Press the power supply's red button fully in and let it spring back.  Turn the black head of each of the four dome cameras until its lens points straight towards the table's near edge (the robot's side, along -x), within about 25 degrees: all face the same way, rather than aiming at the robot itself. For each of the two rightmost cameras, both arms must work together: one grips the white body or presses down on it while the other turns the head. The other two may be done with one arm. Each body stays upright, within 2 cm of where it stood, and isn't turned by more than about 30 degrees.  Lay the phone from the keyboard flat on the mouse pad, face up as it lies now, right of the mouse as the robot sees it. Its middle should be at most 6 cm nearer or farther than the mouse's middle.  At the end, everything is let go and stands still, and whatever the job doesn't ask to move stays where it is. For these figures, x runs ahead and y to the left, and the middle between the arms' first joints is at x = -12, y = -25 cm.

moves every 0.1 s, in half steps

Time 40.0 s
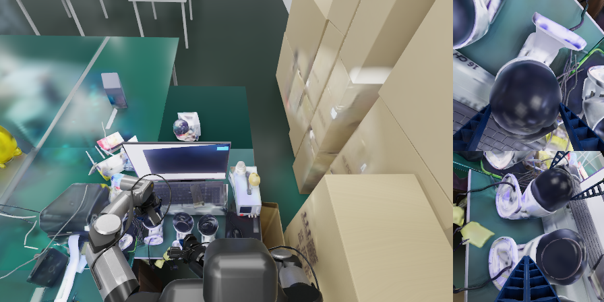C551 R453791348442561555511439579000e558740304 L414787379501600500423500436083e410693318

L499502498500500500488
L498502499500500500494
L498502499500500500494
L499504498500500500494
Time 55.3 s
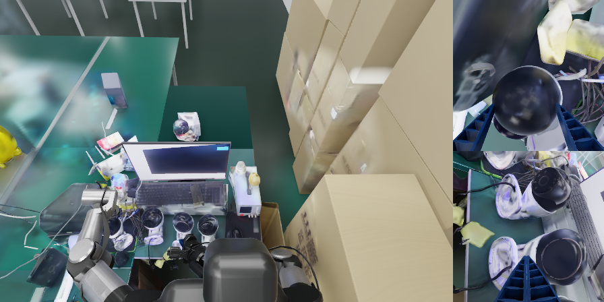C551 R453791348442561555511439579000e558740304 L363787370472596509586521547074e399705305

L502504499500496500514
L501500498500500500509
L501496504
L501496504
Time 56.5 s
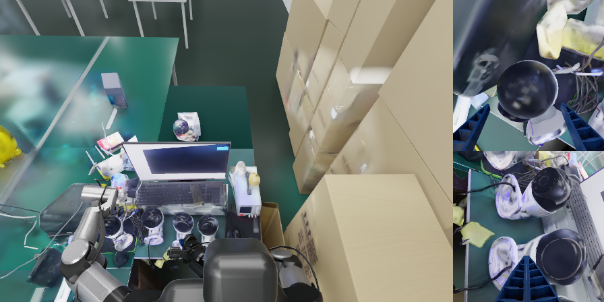C551 R453791348442561555511439579000e558740304 L365781369472596508585521548087e395700302

L509472498
L506474500e492472498
L506476500e492470500
L504470499
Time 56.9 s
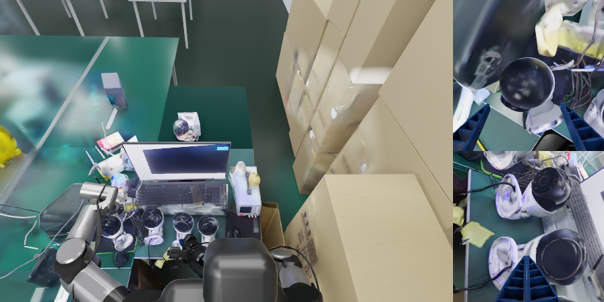C551 R453791348442561555511439579000e558740304 L367775369472596508585521548087e394696301

L509470498
L509472498
L508470500
L508470500
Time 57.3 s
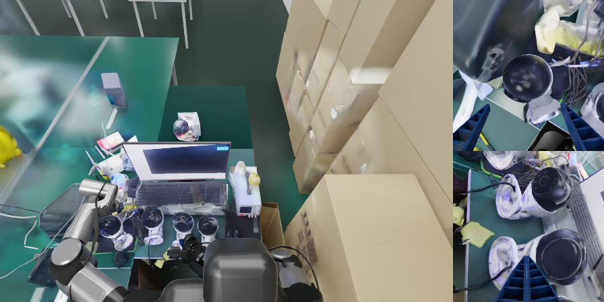C551 R453791348442561555511439579000e558740304 L368771368472596508585521548087e392693300

L508470500e496468499
L508474500e496468499
L500484500
L502496501
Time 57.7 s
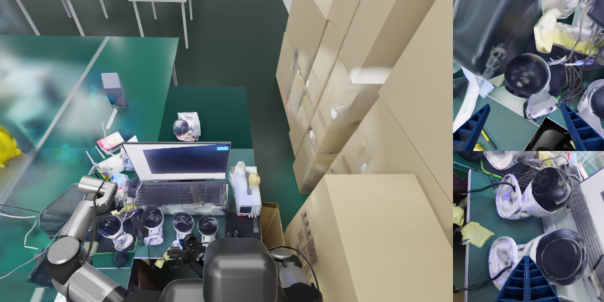C551 R453791348442561555511439579000e558740305 L370766368472596508585521548087e392689300

hold
hold
R501488502500500500540
R503478505500500500540
R505470512502502501540
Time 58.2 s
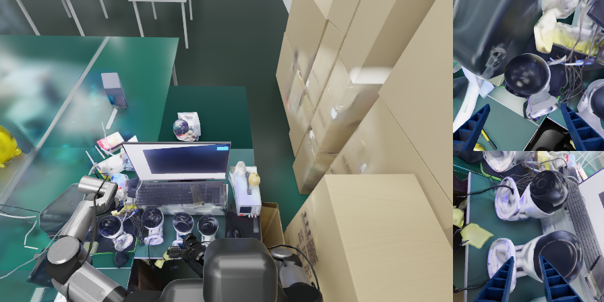C551 R453789348442561554510439579032e558739305 L370766368472596508585521548087e392689300

R507470512502502501540
R505472510500500500539
R505472512500500500523
R505470512502500501507
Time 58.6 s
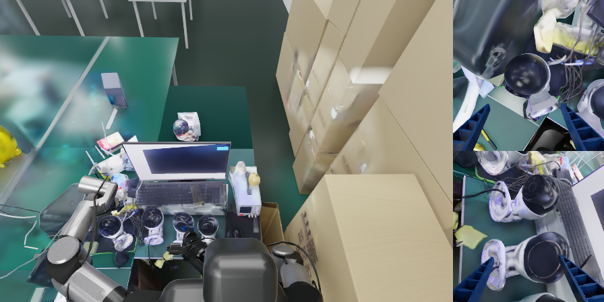C551 R454782350442560555511439579083e559737308 L370766368472596508585521548087e392689300

R504480507
R507486512498502501500e505484518
R509484519495506503500e506482521
R510478524497506503500
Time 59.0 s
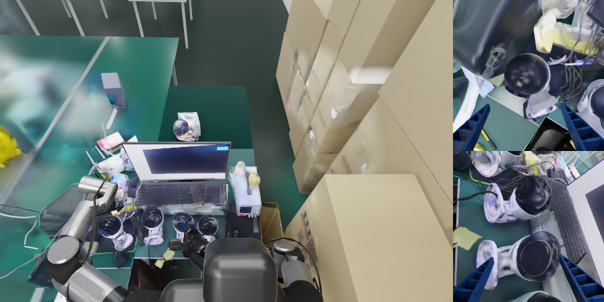C551 R455780352443561555513441579083e560735311 L370766368472596508585521548087e392689300

R508478523496506505500
R512478524496506505500
R510478522494506505500
R510478524494506505500
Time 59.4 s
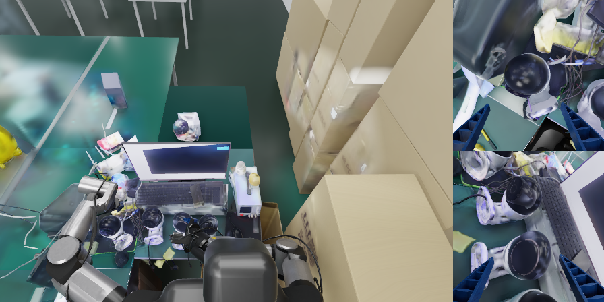C551 R456775356443561555519445581083e561733312 L370766368472596508585521548087e392689300

R509478526496506505500
R512480524496506505500
R510480524494506507500
R509480526494506507500
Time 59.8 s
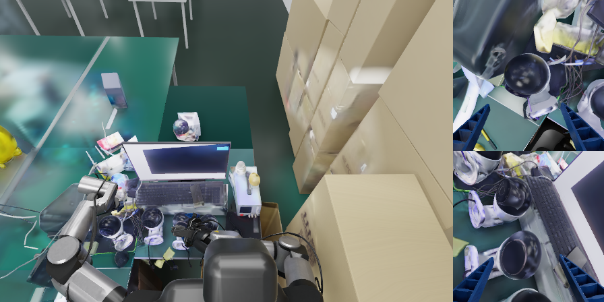C551 R458771361442561555524449582083e562731314 L370766368472596508585521548087e392689300

R511480526496506505500
R513482527496506505500
R511482526494506505500
R507488517
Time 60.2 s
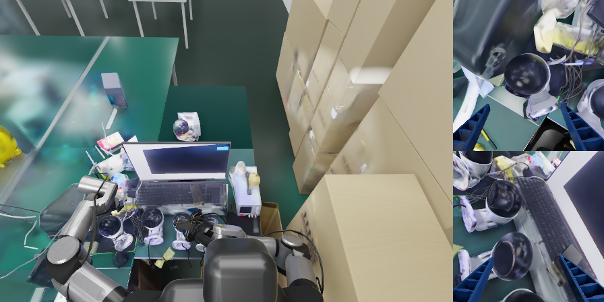C551 R459768365442561554528453583083e564729315 L370766368472596508585521548087e392689300

R509486517497504503500
R512486522496506505500
R510480528496508505500
R512482524494506505500
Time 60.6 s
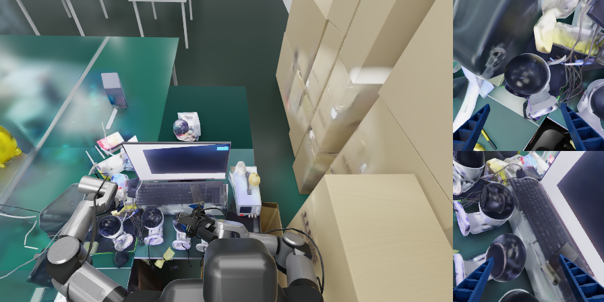C551 R461765368442561555533456584083e564728317 L370766368472596508585521548087e392689300

R513480527494506505500
R512482529496506505500
R511482526496506505500
R509490517497504503500
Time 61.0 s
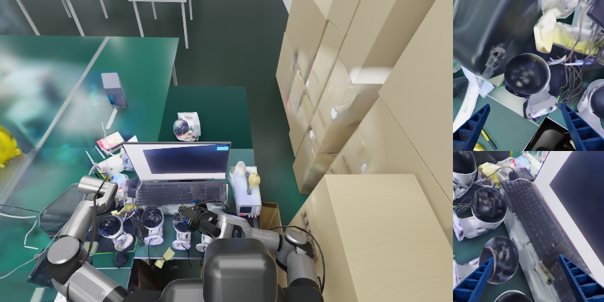C551 R462762372442560554537460584083e565726318 L370766368472596508585521548087e392689300

R509488517497506503500
R510484522495506503500
R511480526494506505500
R512480529496506505500
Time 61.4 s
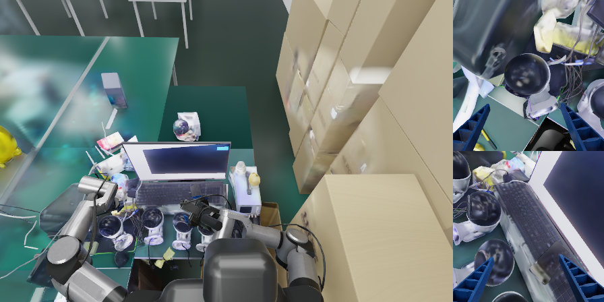C551 R464759376442561554541464584083e566724319 L370766368472596508585521548087e392689300

R513482527496506505500
R513482527494508505500
R511480526494508505500
R507488517
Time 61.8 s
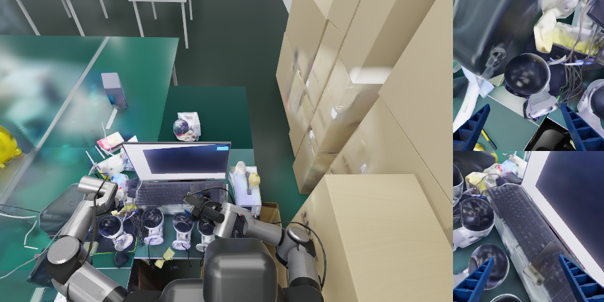C551 R465755380442561555546469583083e566722320 L370766368472596508585521548087e392689300

R509488517497504503500
R512486522496506505500
R513480527496506505500
R512482524494506505500
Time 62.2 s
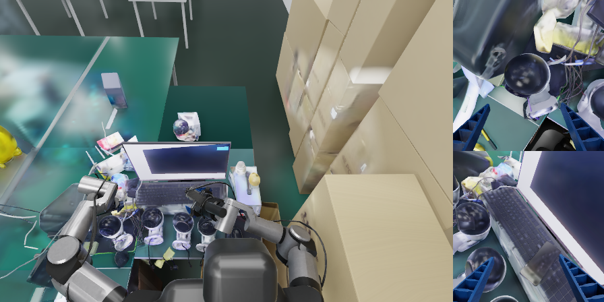C551 R467752384442561554550474583083e566721321 L370766368472596508585521548087e392689300

R513480527496506505500
R513480527496506505500
R513480527494506505500
R507486519497504503500
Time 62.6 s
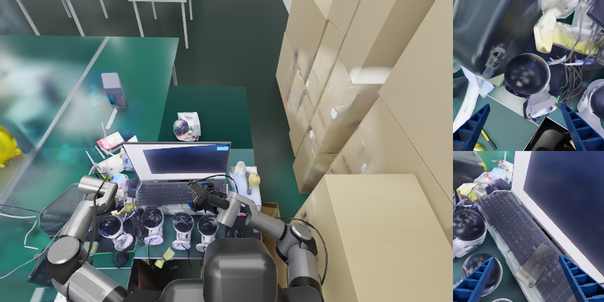C551 R469749389442561554554478582083e567719323 L370766368472596508585521548087e392689300

R505494510
hold
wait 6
R498504499e498500501
R494514498496504501500e493498502
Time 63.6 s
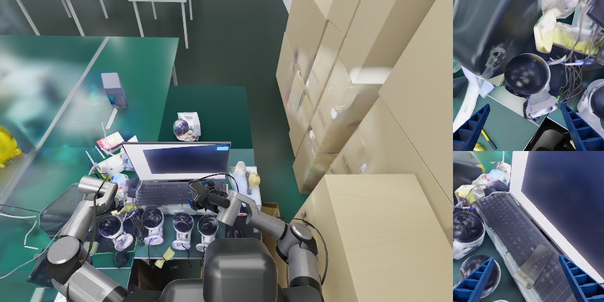C551 R469748390442560555554479581083e567718323 L370766368472596508585521548087e392689300

R489528495489508501500e486494506
R480538492487512500500e477490508
R478548491485514500500e472488510
R478556491485516500500e469484512
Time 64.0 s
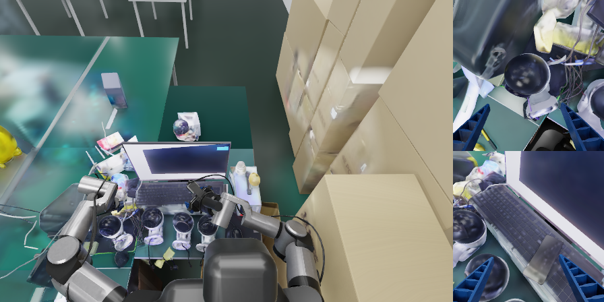C551 R466758389447565554564489576083e562716324 L370766368472596508585521548087e392689300

R482560497485520502500e467482511
R487562500485522500500e466482511
R496560507488524498500e464480510
R500554513492524500500e464480508
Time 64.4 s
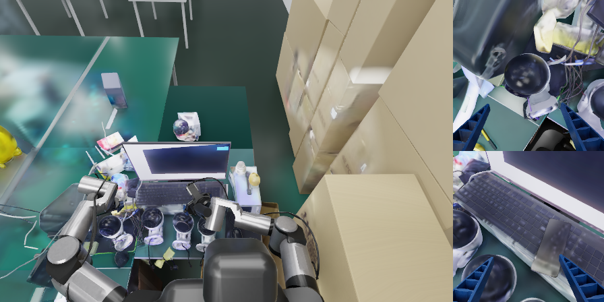C551 R465770390456571555577498564083e555713326 L370766368472596508585521548087e392689300

R509548519496526499500e464478508
R513540525498526499500e465478506
R515530527502522499500e467480505
R517520532504522499500e472482504
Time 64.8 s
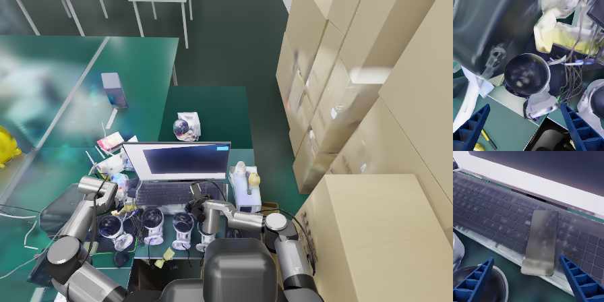C551 R468778394465571561587500549083e550709327 L370766368472596508585521548087e392689300

R516514530506518502500e474484503
R513506527506514502500e480486502
R510502522504510499500e483490501
R502498513504506501500e487494500
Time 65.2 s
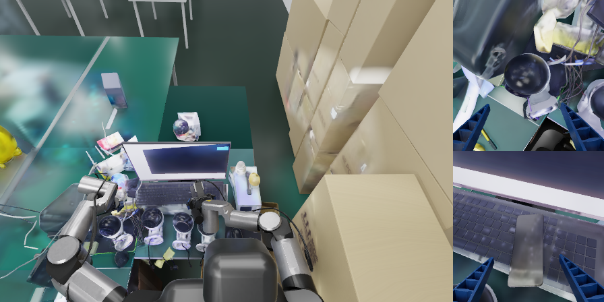C551 R471780400472569567592501538083e546706328 L370766368472596508585521548087e392689300

Re496496501
hold
hold
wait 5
R499512504
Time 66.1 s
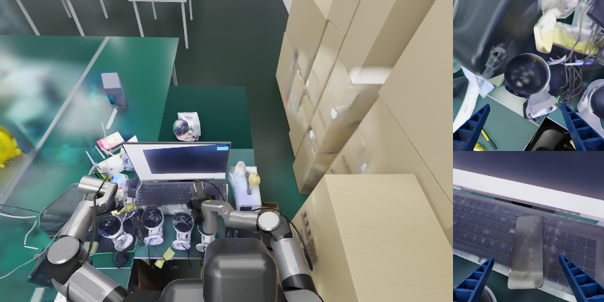C551 R471780401472568568593501537083e545706328 L370766368472596508585521548087e392689300

R498520508
R498526506
R499520504
R499520502
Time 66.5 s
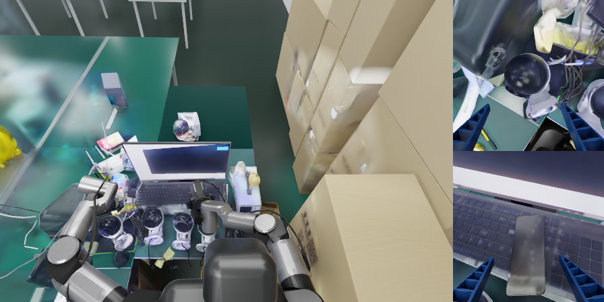C551 R470783402472568568593501537083e542708326 L370766368472596508585521548087e392689300

R499520504
R499520504
R501518502
R501518502
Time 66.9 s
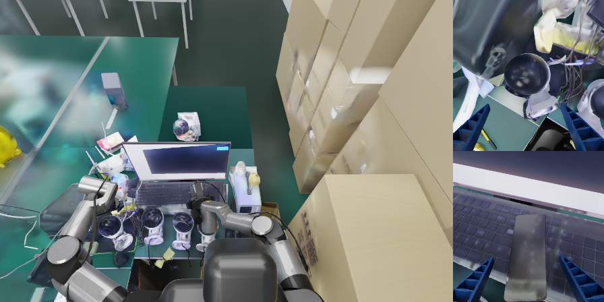C551 R470786403472568568593501537083e540710325 L370766368472596508585521548087e392689300

R500514500
R501514498
R500514500
R500514500
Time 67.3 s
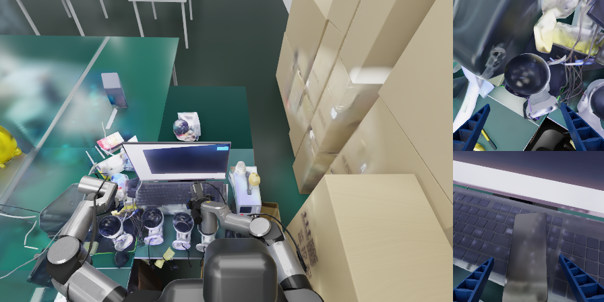C551 R469788404472568568593500537083e538711324 L370766368472596508585521548087e392689300

R500514500
R501514498
R502514499
R500514500
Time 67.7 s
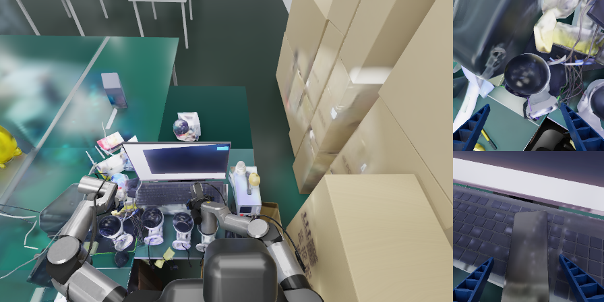C551 R469790405472568568593501537083e536712323 L370766368472596508585521548087e392689300

R500514500
R501514498
R503514497
R503514497
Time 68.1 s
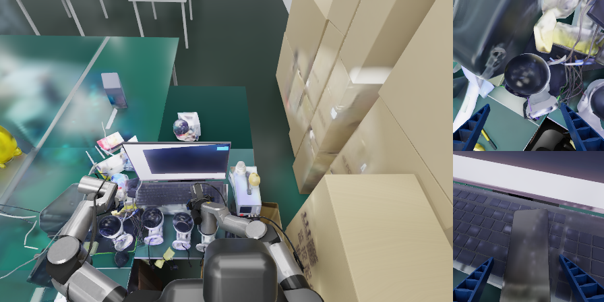C551 R469791405472568568593501537083e535713322 L370766368472596508585521548087e392689300

R501514498
R501510498
R501506498
R502504499
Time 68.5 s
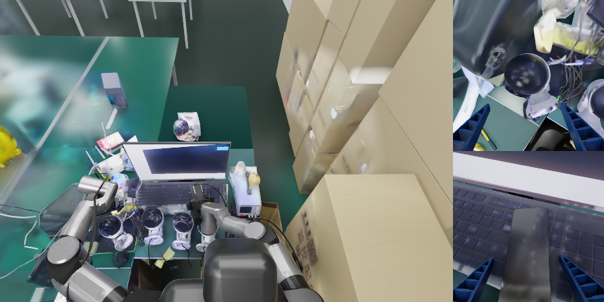C551 R469793405472568568593500537083e534714321 L370766368472596508585521548087e392689300

R501504496
R501504496
R502504499
R504502501
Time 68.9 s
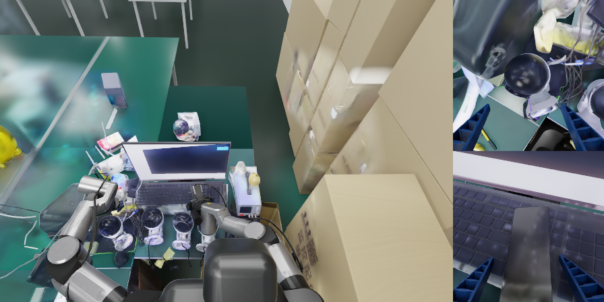C551 R469793405472568568593501537083e534714321 L370766368472596508585521548087e392689300

hold
hold
hold
R500500500500500500460
R500500500500500500460
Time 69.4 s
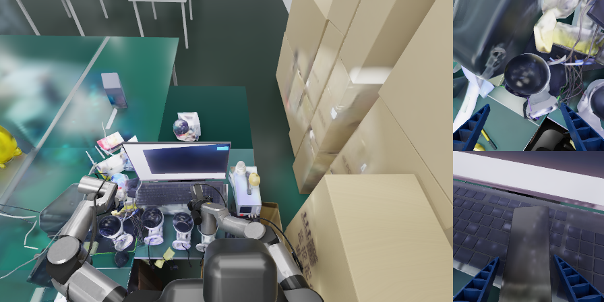C551 R469793405472568568593501537063e534714321 L370766368472596508585521548087e392689300

R500500500500500500460
R500500500500500500460
R500500500500500500460
R500500500500500500460
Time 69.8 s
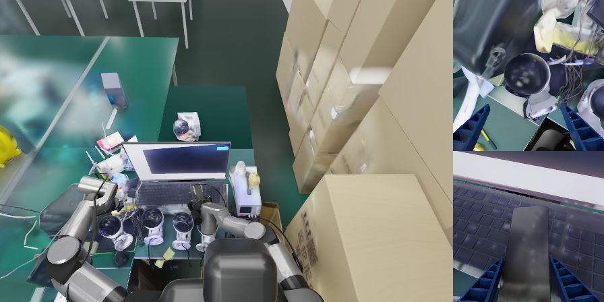C551 R469793405472568568593501537057e534714321 L370766368472596508585521548087e392689300

R503490497
R506478493
R506468495
R501464496
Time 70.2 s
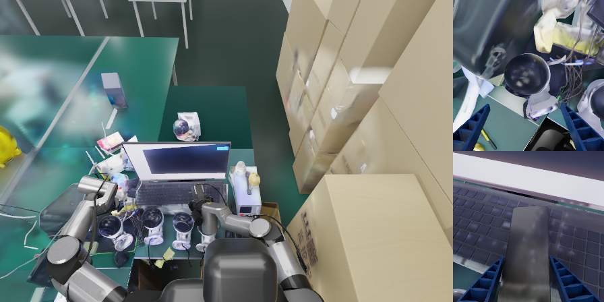C551 R471790403473569567593501537057e539712324 L370766368472596508585521548087e392689300

R501464496
R501464496
R502472499
R506476495
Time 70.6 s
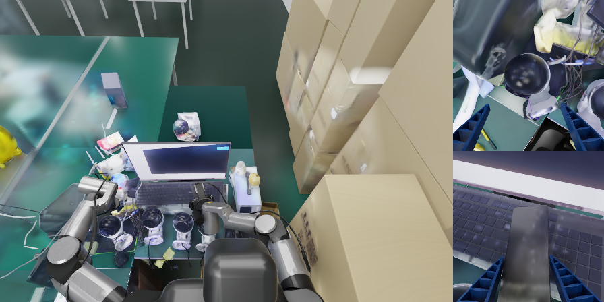C551 R472785401473569567593501537057e544709327 L370766368472596508585521548087e392689300

R511478491
R514476488
R514476488
R514476488
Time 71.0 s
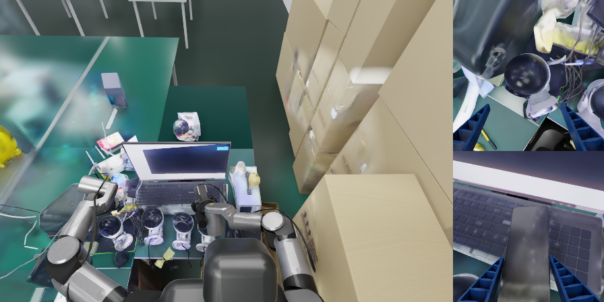C551 R476782398473569567593501537057e550707328 L370766368472596508585521548087e392689300

R514474489
R511478491
R511476491
R514476489
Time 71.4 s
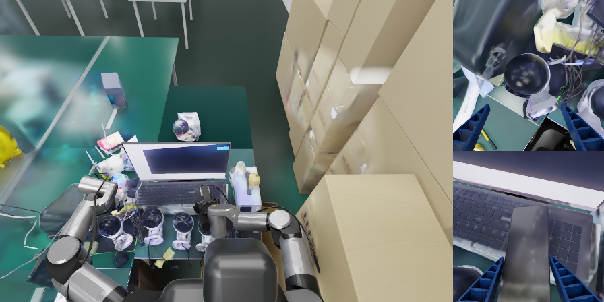C551 R479780395473569567593501537057e554705329 L370766368472596508585521548087e392689300

R516474490
R514476489
R514476488
R514474488
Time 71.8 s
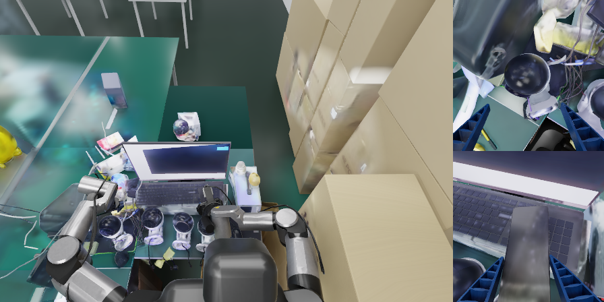C551 R483776392473569567593501537057e560703330 L370766368472596508585521548087e392689300

R511476491
R511478493
R514476489
R516474490
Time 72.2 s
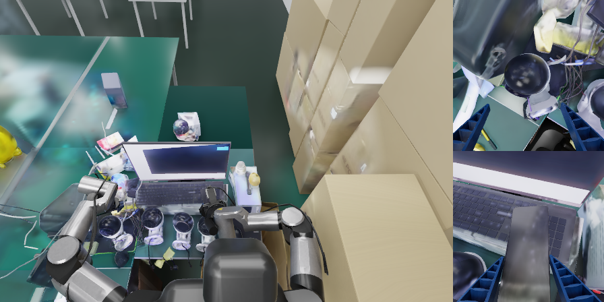C551 R486773389473569567593500537057e565701330 L370766368472596508585521548087e392689300

R514474489
R514476488502502501490
R514476488
R509476490
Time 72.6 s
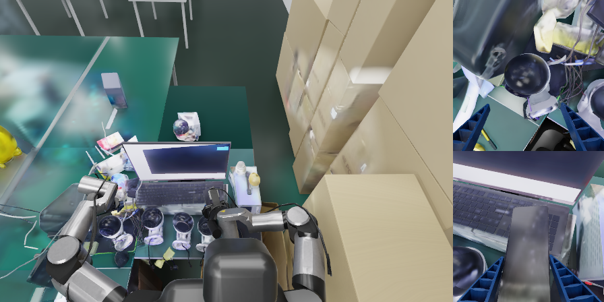C551 R490770385474569567593500536057e569699330 L370766368472596508585521548087e392689300

R504484499
R498490501
R497492503
R497492503
R497492503
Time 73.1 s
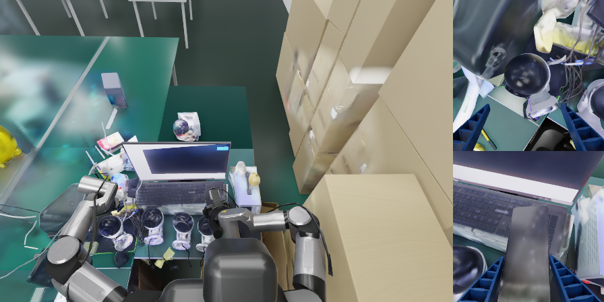C551 R491769385474569567593500536057e570699330 L370766368472596508585521548087e392689300

R495492503
R498494501
hold
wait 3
R501504498e501508498
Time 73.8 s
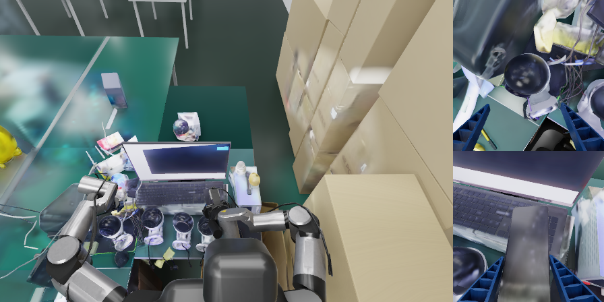C551 R490768385473569568593500536057e570698330 L370766368472596508585521548087e392689300

R500512485502502499490e502530492
R504526466501506498490e503560482
R505534449499510502490e507586469
R518534447499516504490e509602455
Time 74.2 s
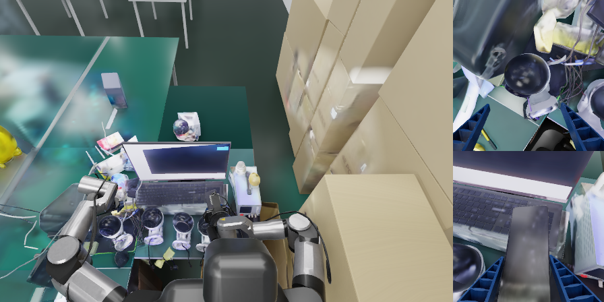C551 R492770382477566572595498532057e570709327 L370766368472596508585521548087e392689300

R538532444498524506490e511608441
R558528446498534506490e509608428
R579528446494540505490e508600419
R589528445491544503490e506586416
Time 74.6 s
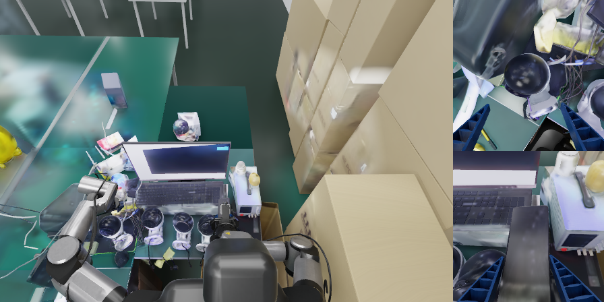C551 R507774372496565576600500505057e573731312 L370766368472596508585521548087e392689300

R593526448491542502490e503570421
R574524455491534502490e502550436
R547518468494522500490e500530458
R515510484496508501490e499514481
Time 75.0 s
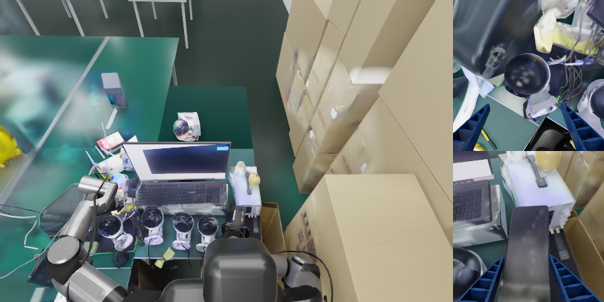C551 R521777365512568572599500483057e573740301 L370766368472596508585521548087e392689300

R498506491
R495502494
R495502494
R495504496
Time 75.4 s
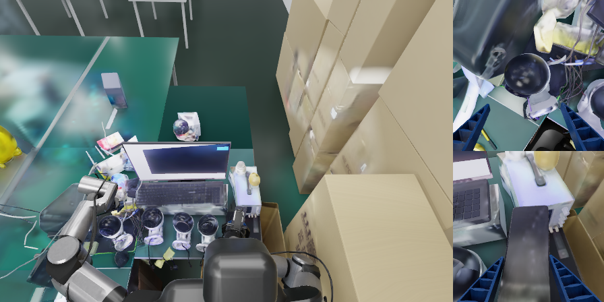C551 R521777365512568572599500483057e573740300 L370766368472596508585521548087e392689300

R495504496
R497502497
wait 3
R496506499499498502490e502504494
R491516495497494503490e504512478
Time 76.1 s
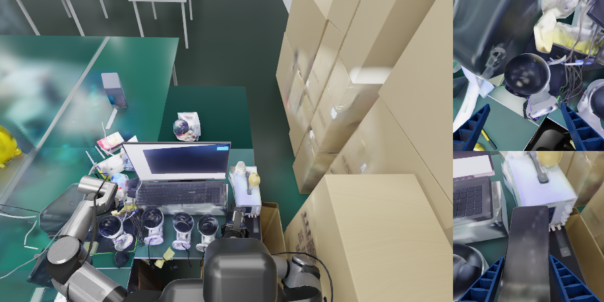C551 R520778364511569572599501484057e573741300 L370766368472596508585521548087e392689300

R485530493494490507490e504522459
R482544490490486512490e504532439
R489552486490486512490e505536420
R502556486492488512490e503534405
